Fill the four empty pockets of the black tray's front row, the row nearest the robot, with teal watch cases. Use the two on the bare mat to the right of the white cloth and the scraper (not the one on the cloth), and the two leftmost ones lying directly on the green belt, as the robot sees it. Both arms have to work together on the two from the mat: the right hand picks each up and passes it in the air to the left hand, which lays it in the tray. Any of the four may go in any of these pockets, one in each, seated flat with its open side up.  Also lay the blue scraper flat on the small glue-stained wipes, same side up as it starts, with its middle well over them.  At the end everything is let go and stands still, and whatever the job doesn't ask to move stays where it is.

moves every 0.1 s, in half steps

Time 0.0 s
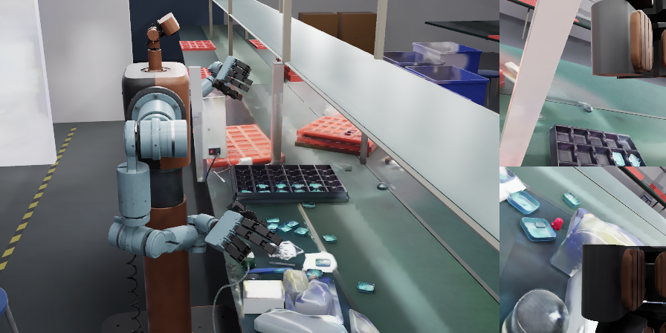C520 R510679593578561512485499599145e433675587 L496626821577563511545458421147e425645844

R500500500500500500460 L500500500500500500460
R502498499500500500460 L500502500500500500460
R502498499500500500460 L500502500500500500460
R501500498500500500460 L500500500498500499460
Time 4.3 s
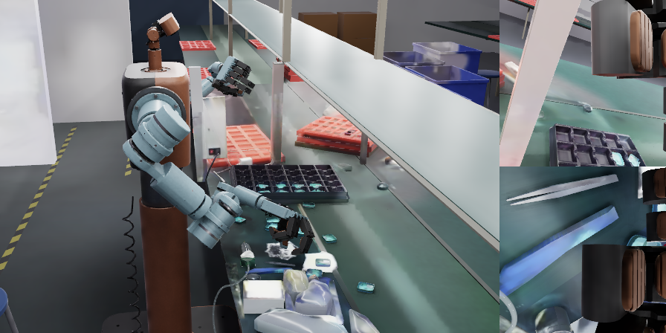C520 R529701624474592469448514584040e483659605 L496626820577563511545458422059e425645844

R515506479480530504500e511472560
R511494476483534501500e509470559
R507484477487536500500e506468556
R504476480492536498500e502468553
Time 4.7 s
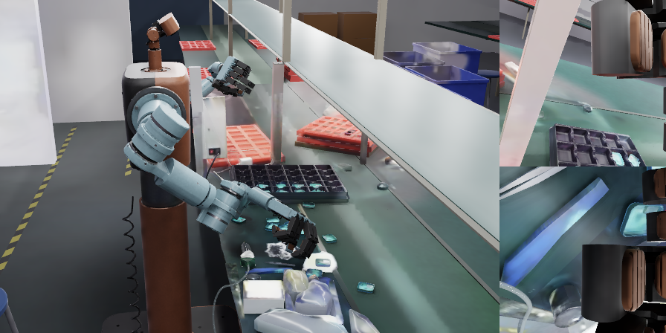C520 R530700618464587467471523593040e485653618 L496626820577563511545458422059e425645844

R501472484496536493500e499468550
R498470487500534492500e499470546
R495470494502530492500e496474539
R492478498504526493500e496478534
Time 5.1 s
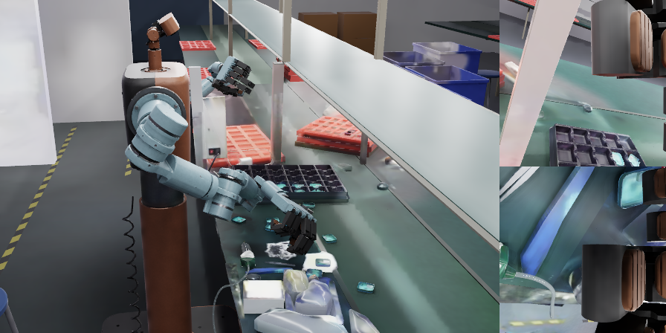C520 R529695615462589477496524597040e485647626 L496626820577563511545458422059e425645844

R496482501504520493500e497484524
R498488499503510497500e498490512
R500494500e499498502
hold
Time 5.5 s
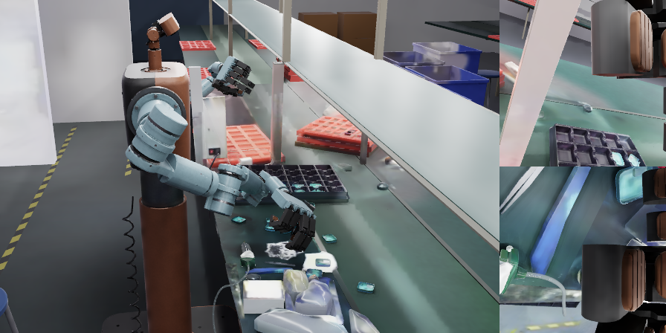C520 R529693616463591481503522598040e484645629 L496626820577563511545458422059e425645844

hold
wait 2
R503502505501500496500e499498504
R507504512504496493500e505492504
R511506520507492490500e516488495
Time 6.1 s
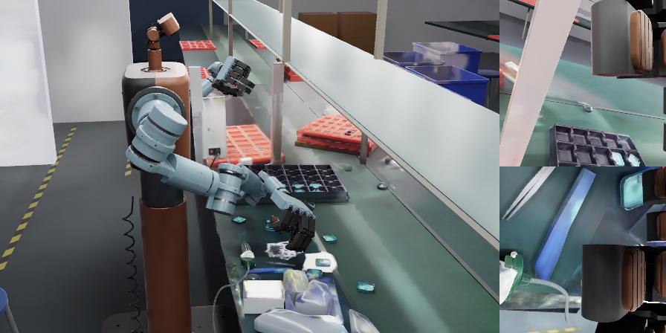C520 R530694618467593483502519598040e485644629 L496626820577563511545458422059e425645844

R510510522509492486500e523480494
R507508512507492485500e525478493
R500506500502492488500e529478488
R495504488499496491500e524478491
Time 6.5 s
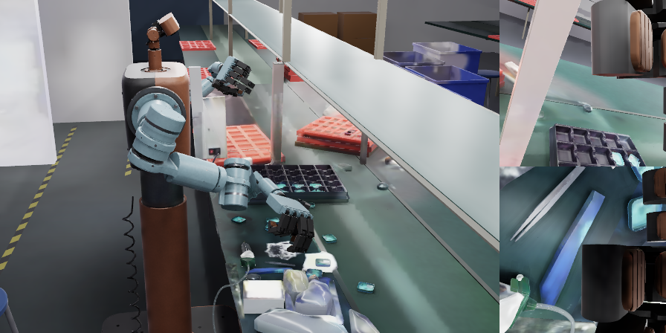C520 R531696619477596485499515599040e490640627 L496626820577563511545458422059e425645844

R495500482495498494500e519480493
R496498486e512488495
R500498494e506496495
hold
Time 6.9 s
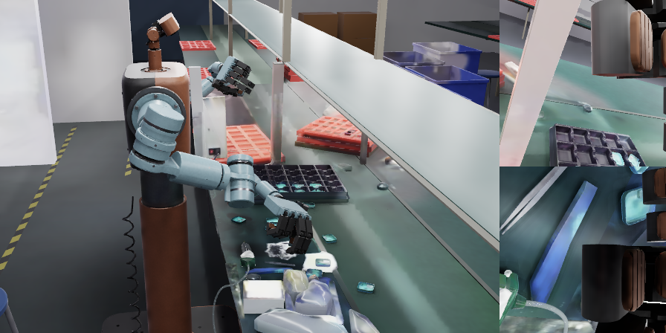C520 R530696617479596484499517599040e492638627 L496626820577563511545458422059e425645844

hold
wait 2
R495504503501498498500e500500500
R479516506502496499500e498498506
R460530507502494501500e495498509
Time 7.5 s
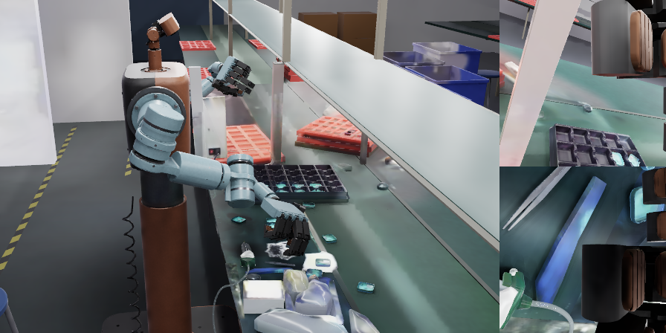C520 R527698618481597484497515599040e492637627 L496626820577563511545458422059e425645844

R445536502499494502500e491498514
R433534492497494503500e491496516
R431528479496494501500e493496515
R437518468492496500500e494496513
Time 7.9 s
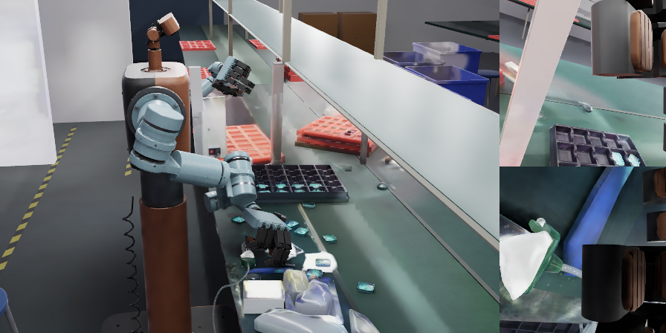C520 R513705615482597482494518598040e490637630 L496626820577563511545458422059e425645844

R450508466491498501500e495498511
R471502479494498500500e498498506
R490498491e499500504
hold
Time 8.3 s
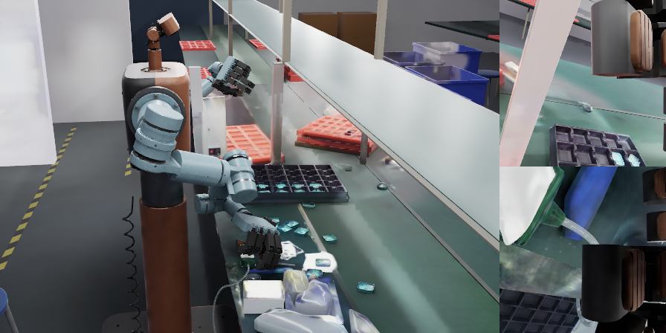C520 R508706611482596478493521598040e490637631 L496626820577563511545458422059e425645844

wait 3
R499502502
R499504502
R501504502
R501504502
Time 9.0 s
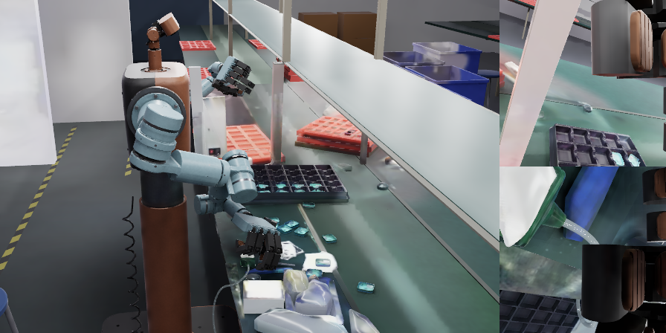C520 R508706611482596478493521597040e489637632 L496626820577563511545458422059e425645844

R499506502
R500506500
R500506500
R500504500e500510492
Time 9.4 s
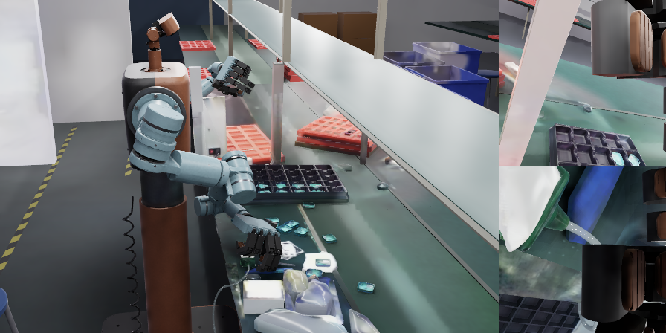C520 R508707611482596478492521597040e489638632 L496626820577563511545458422059e425645844

R500504500e500510492
R498506499
R500506500
R500506500
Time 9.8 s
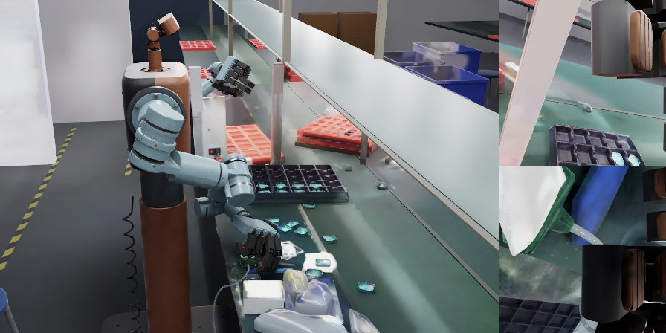C520 R508708611482596478493521597040e488639631 L496626820577563511545458422059e425645844

R500504500
R500504500
R500506500
R500506500
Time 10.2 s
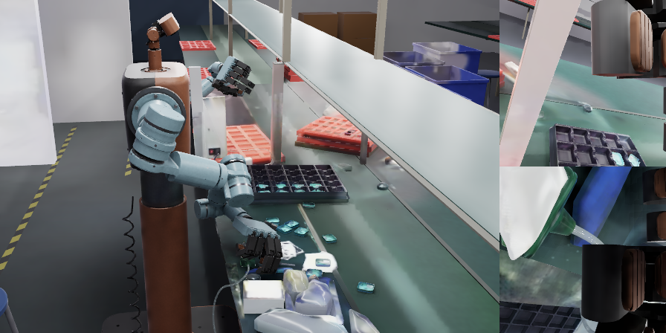C520 R508709611482596478493521597040e488640631 L496626820577563511545458422059e425645844

R499506502
R499504502
R500500500
hold
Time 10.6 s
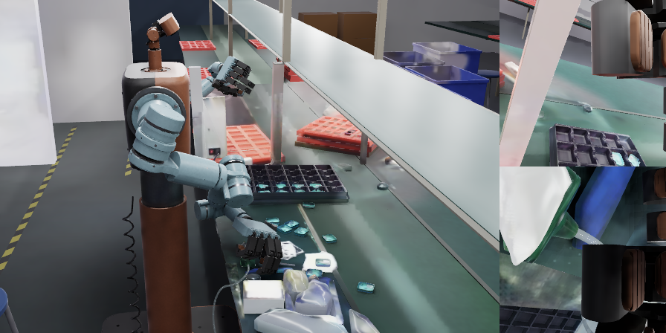C520 R509709611482596478493521597039e487641631 L496626820577563511545458422059e425645844

hold
hold
R501506496500500500485
R505512491500500500485
R502510492500500500483
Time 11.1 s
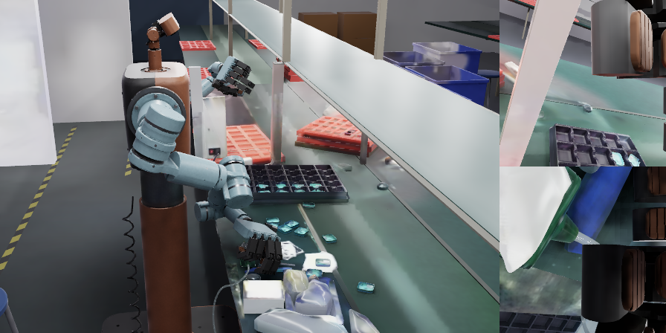C520 R509711611483596478492521597021e487641631 L496626820577563511545458422059e425645844

R501506498500500500488
hold
hold
R510492501
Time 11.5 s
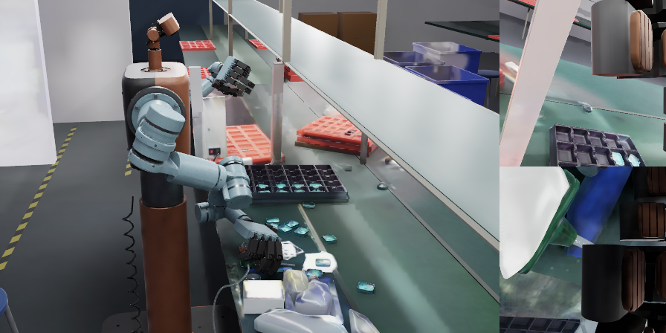C520 R509711611482596478492521597014e487641631 L496626820577563511545458422059e425645844

R518484501
R527482502
R529482503
R518448501
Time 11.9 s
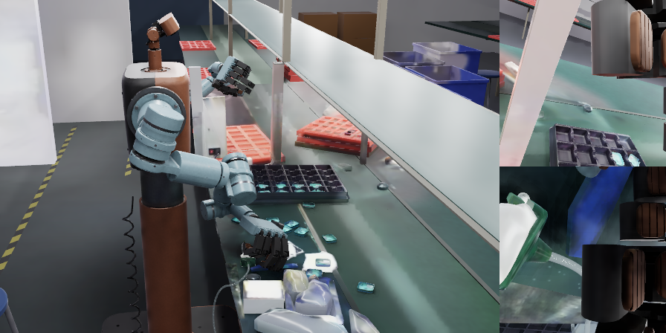C520 R514706611482596478492521597014e490638630 L496626820577563511545458422059e425645844

R506416500
R502446501e529470480
R502486501e508500488
hold
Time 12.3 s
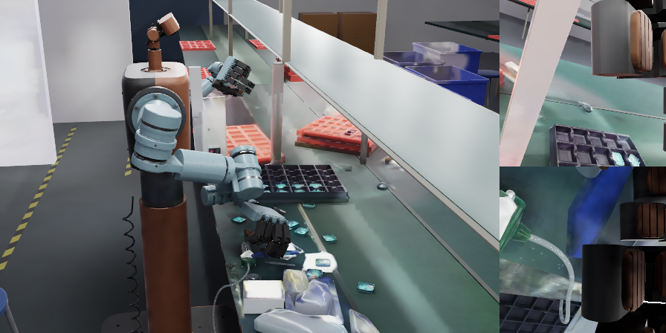C520 R514698611482596478492521597014e495632628 L496626820577563511545458422059e425645844

hold
hold
R506502508500496500500e497502503
R521506534498484499500e485510514
R536508561496470501500e471516527
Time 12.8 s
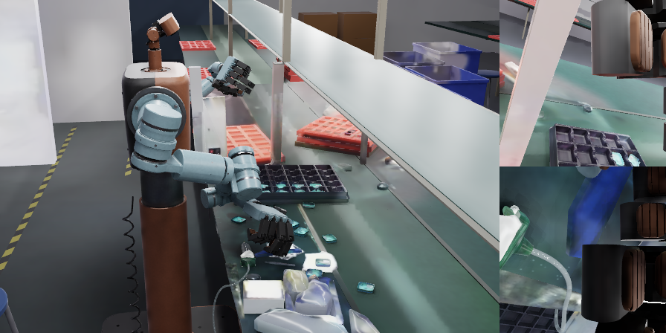C520 R518698616483595475484522596014e493633630 L496626820577563511545458422059e425645844

R539502583494462500500e462520534
R537494591491460495500e460520534
R527488582491464495500e463516531
R515490555495478496500e478508518
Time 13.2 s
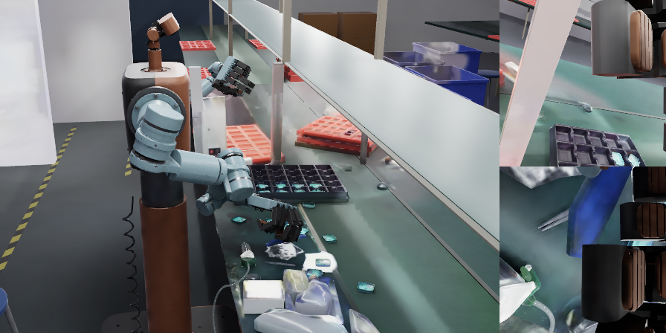C520 R525697633493594466460529587014e486637635 L496626820577563511545458422059e425645844

R506496523499492498500e489504507
R501500504
hold
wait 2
R497520516506492502500e494510498
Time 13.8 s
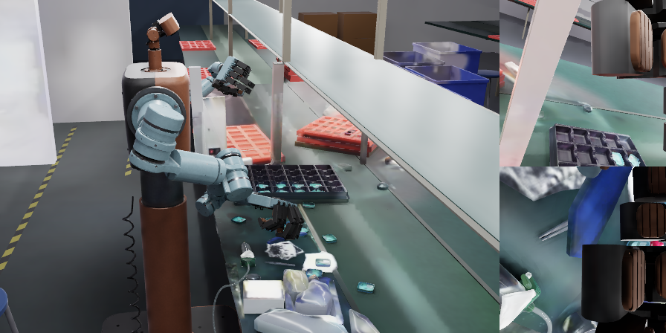C520 R525697635494594466457528586014e484638636 L496626820577563511545458422059e425645844

R491556543513480506500e480532496
R486562546512480508500e475536494
R489532522507490504500e486518498
R497508503
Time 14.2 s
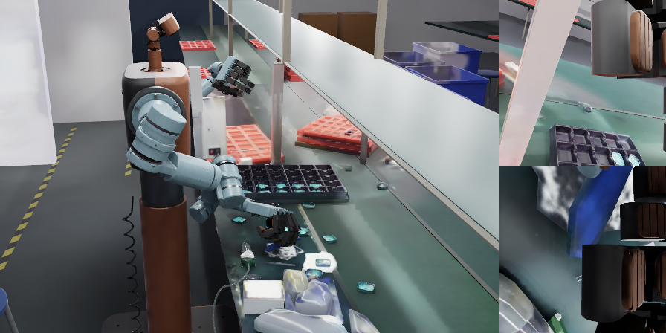C520 R523706642494596472447520582014e481643636 L496626820577563511545458422059e425645844

hold
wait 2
R500512500
R500524500
R500518500
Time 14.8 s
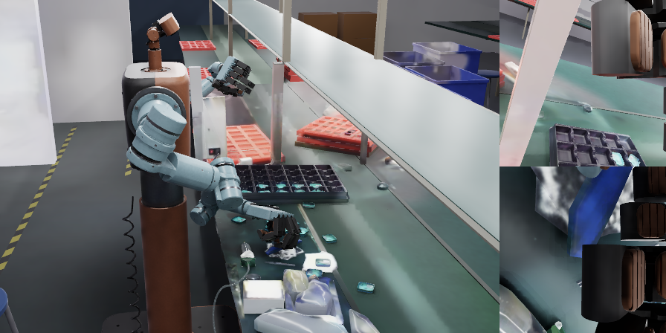C520 R523709642494596472447521582014e480644636 L496626820577563511545458422059e425645844

R500506500500500500515
R500500500500500500515e497512491
R495494503500500500519e499510489
R491490503500502500515
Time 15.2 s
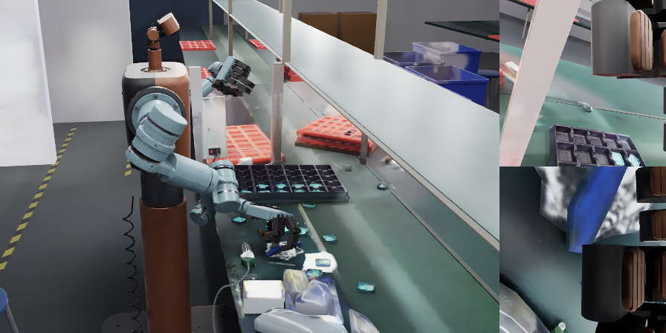C520 R523708642494596472448521583034e480645635 L496626820577563511545458422059e425645844

R496448505500500500527
R499408502500500500522
R504440499500500500510
R502486501
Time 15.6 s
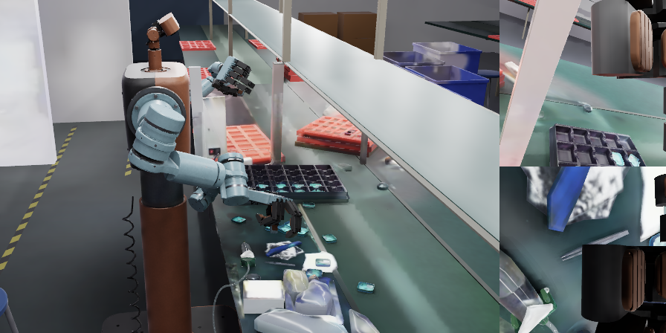C520 R522696643494596472448521582057e486639633 L496626820577563511545458422059e425645844

hold
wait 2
R504502499500498500500e504500495
R512504495499494502500e510502486
R522506490497488503500e521504471
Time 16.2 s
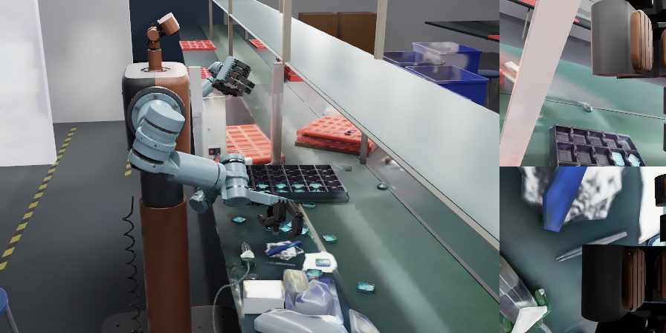C520 R524697642494596471445521581057e488639631 L496626820577563511545458422059e425645844

R530506484496484505500e529506459
R535508481498480506500e535504446
R537506480500478506500e538504436
R534502479500476506500e538502430
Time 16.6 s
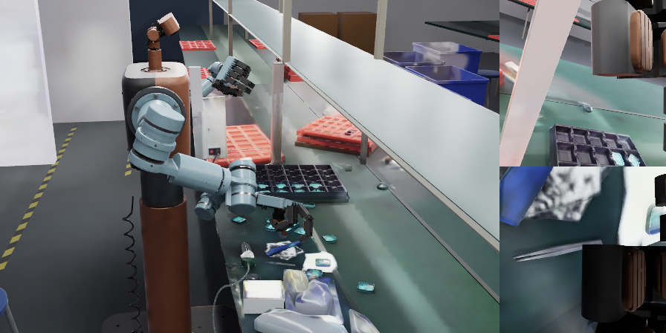C520 R531698639495595469431519570057e495640620 L496626820577563511545458422059e425645844

R532496478503476505500e536502425
R527490479505476506500e530500421
R522484482505478504500e526498422
R517478484508480502500e520496429
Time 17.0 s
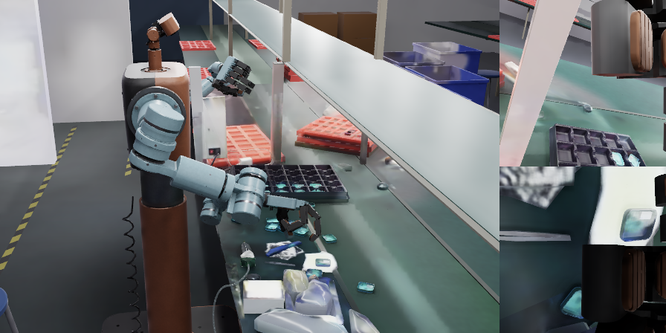C520 R536696636497596471419515557057e501640604 L496626820577563511545458422059e425645844

R513474485508484500500e514494433
R509474486507488498500e511494445
R505478489505490497500e507496458
R504486493502494499500e504496474
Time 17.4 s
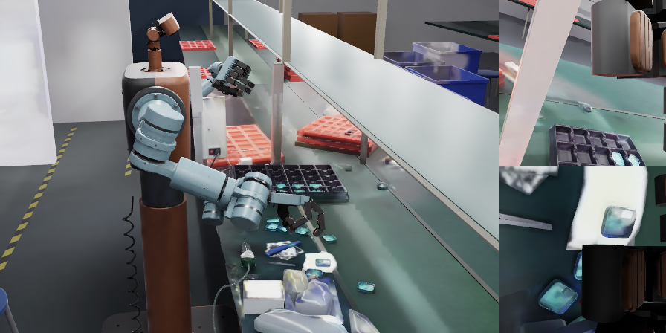C520 R538691633501597475414513550057e503639594 L496626820577563511545458422059e425645844

R501496496e501498490
hold
hold
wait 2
R504500501502498501500e501500496
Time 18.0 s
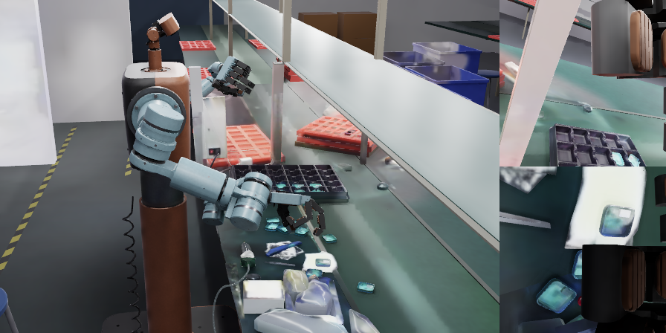C520 R538691633501597476414513549057e503639592 L496626820577563511545458422059e425645844

R511502504504496499500e500500485
R523502507509492497500e499502475
R531500508512488495500e498502460
R539498504512486493500e495504448
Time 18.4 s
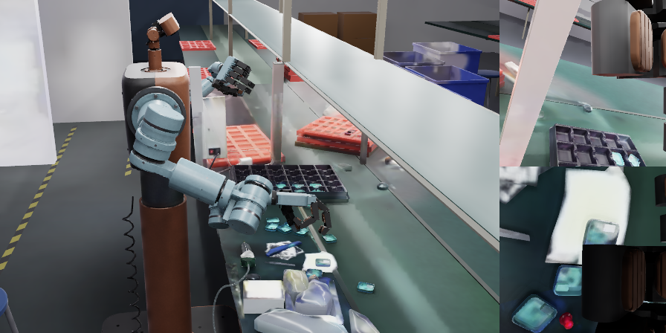C520 R543691636505598483411512543057e503639585 L496626820577563511545458422059e425645844

R543496503513482491500e492502439
R542494498510476488500e488500431
R538492493504474487500e483498426
R531494487498472487500e479498425
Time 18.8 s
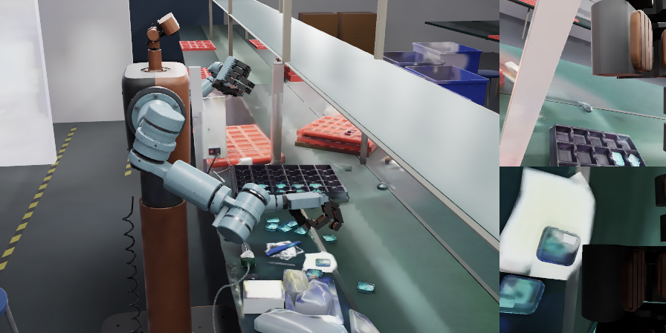C520 R551689637516598491405517526058e500639571 L496626820577563511545458422059e425645844

R523498480493470488500e474494423
R513506471487470488500e469490424
R505514464480470490500e468488427
R497524455475472492500e465486431
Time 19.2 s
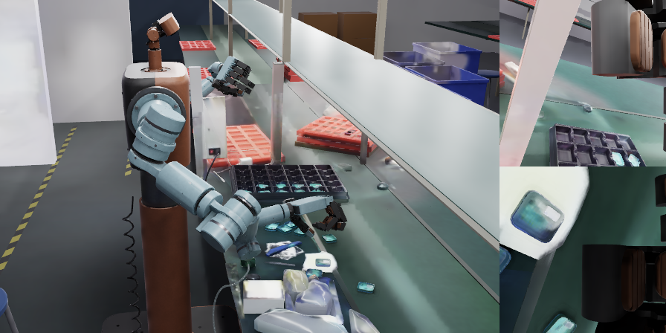C520 R553691632526595486404526500058e494637556 L496626820577563511545458422059e425645844

R491532449475474494500e463486436
R485538445471478497500e465484445
R484538443471482499500e468484455
R486534450477486499500e473488465
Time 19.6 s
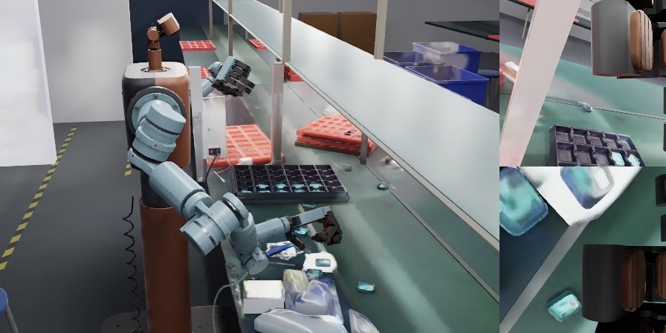C520 R550699621531591472406526479058e487634545 L496626820577563511545458422059e425645844

R490526459482490499500e480492475
R493516475489496501500e488494486
R497506489e495498494
R499502498
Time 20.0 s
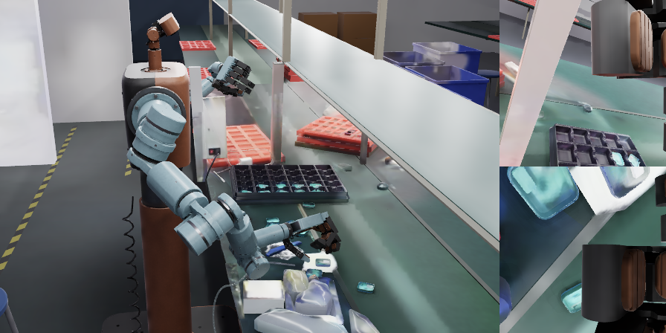C520 R549701617532589467406524474058e485633542 L496626820577563511545458422059e425645844

hold
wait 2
R509502492
R516506482
R519506479
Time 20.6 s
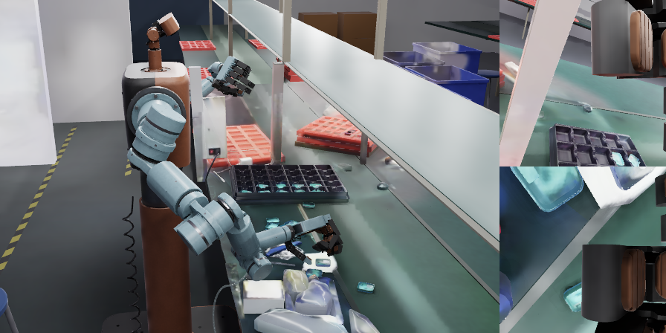C520 R550702615532589468406524474058e484633542 L496626820577563511545458422059e425645844

R519506479498498499500
R519506479e484504491
R520506477e482508490
R512506483
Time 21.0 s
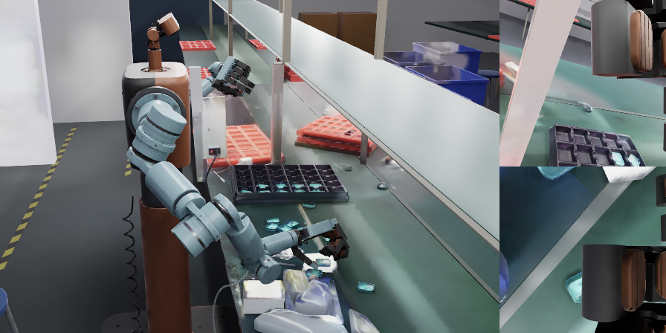C520 R554704610532589467407524473058e483633541 L496626820577563511545458422059e425645844

R504512493
R500520500
R499518502
R500510500
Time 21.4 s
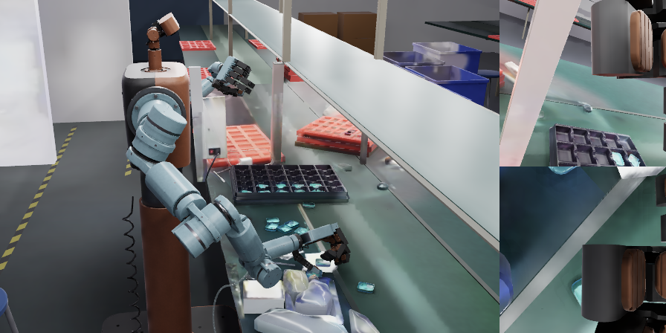C520 R555707610532589467407524473058e483634542 L496626820577563511545458422059e425645844

R506504502e493510502
R511502505e495512503
R515500507
R514500509
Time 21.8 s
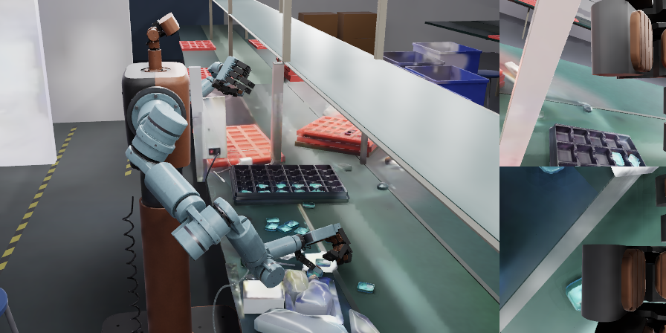C520 R557707611532589468407524473058e483636542 L496626820577563511545458422059e425645844

R514500509
R514500509
R505486504
R496472499
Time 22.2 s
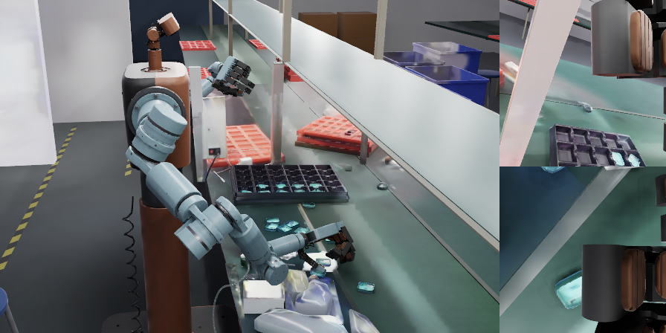C520 R558706612532589467407524473058e484635543 L496626820577563511545458422059e425645844

R497458497
R501450498e479484475
R502468499e482494484
R498494499
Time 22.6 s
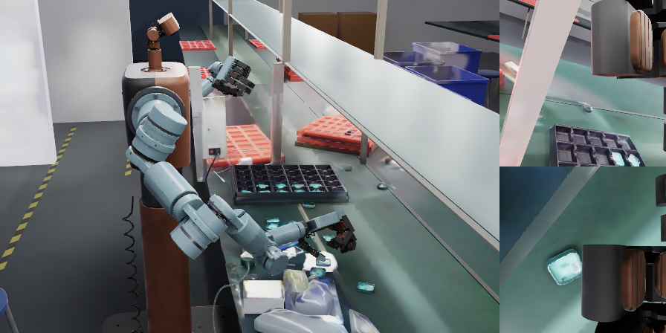C520 R559698612532589467407524473058e481633539 L496626820577563511545458422059e425645844

hold
hold
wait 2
R501498504e499502502
R497496516501496498500e499506504
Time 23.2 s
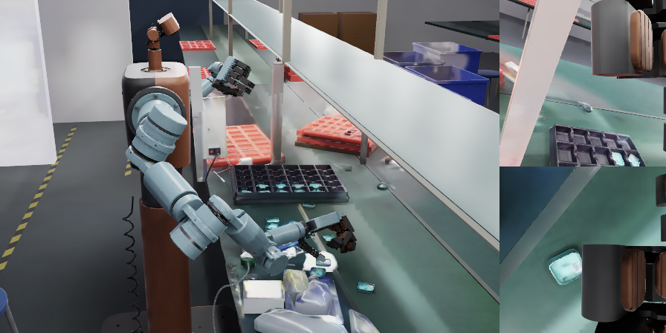C520 R559698612533589467407524473058e481633539 L496626820577563511545458422059e425645844

R494492534501492496500e500512506
R491488550501490496500e498520512
R489482562504490495500e498526514
R487478569506488494500e495532517
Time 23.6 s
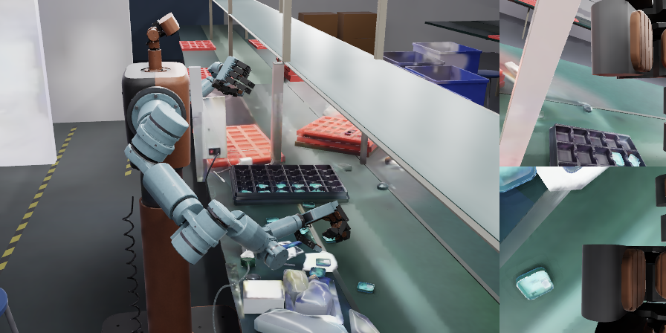C520 R557694623538588472410528466058e480638542 L496626820577563511545458422059e425645844

R486476573506488494500e490538518
R487472569506490494500e485542521
R487470563506492494500e481546521
R492470554506496494500e476548524
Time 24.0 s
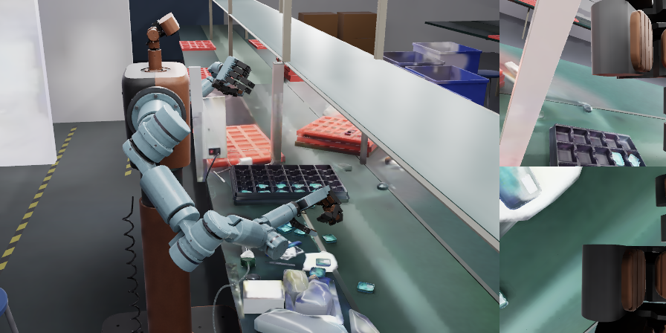C520 R554688637545587478414534461058e476646546 L496626820577563511545458422059e425645844

R495472542506502494500e469552526
R498478527506506494500e463554526
R503486509505508497500e456552526
R509494492504512501500e450550526
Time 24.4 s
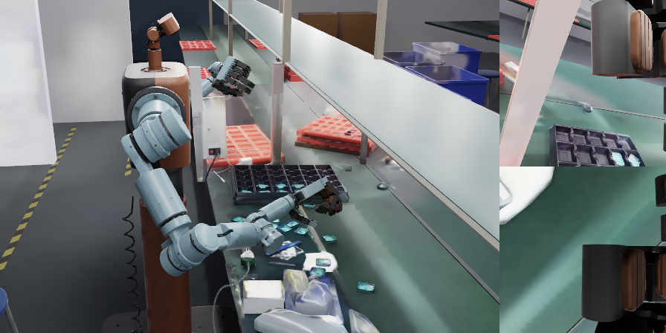C520 R555684641547586478414539466058e468657551 L496626820577563511545458422059e425645844

R510504476503516503500e446548527
R508518461501518504500e442544526
R505530449498520506500e440538525
R501540442497522510500e442534526
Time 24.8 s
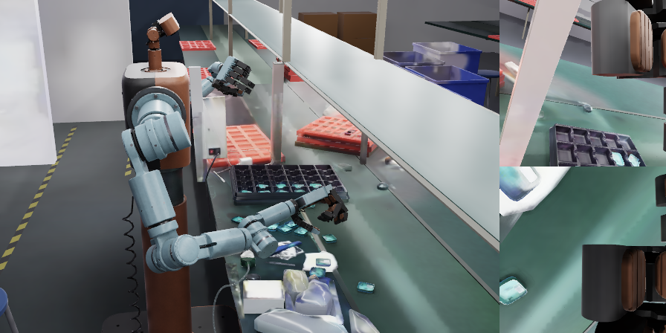C520 R557688632541587471409536478058e456666557 L496626820577563511545458422059e425645844

R495546440496522511500e444528525
R491548441496520511500e447522523
R489548446496516511500e454518521
R489542453496514511500e461512517
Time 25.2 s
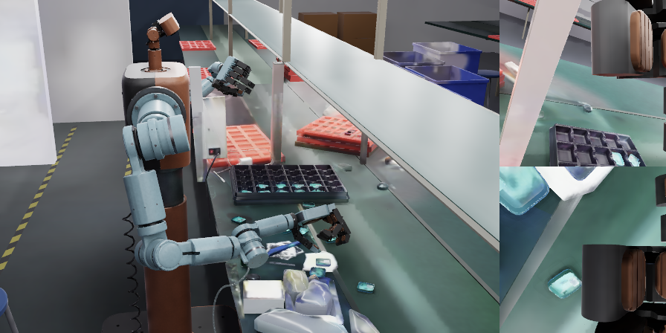C520 R555698620530588463404528490058e446670561 L496626820577563511545458422059e425645844

R488530463497510510500e471508512
R491518481500506506500e483504507
R498506493e493502502
hold
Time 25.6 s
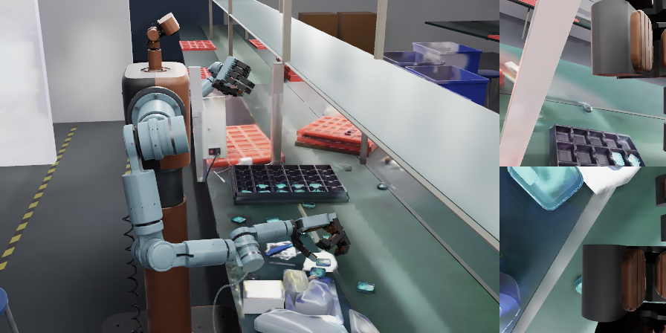C520 R554701616524589461403524493058e443671562 L496626820577563511545458422059e425645844

hold
hold
hold
R505504489
R510508480
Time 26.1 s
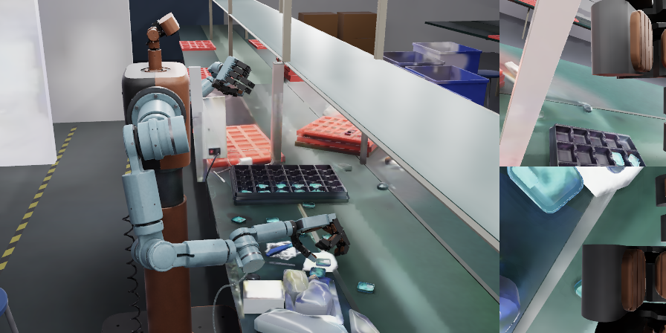C520 R554702615524589462403523493058e444671561 L496626820577563511545458422059e425645844

R514508475
R514508475499500498500
R515508473
R510506480
